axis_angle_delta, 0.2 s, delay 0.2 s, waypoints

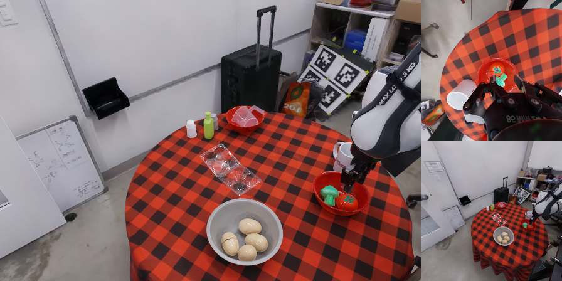R 428 -160 121, -2 0 -100, 14 99 0, 55. Camera 288 468 721, 60 -50 -63, -67 -74 -4

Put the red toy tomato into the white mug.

position: 0.0 -1.8 0.4; rotation: -0.02 -0.46 0.89 2.2; gripper: 5.6
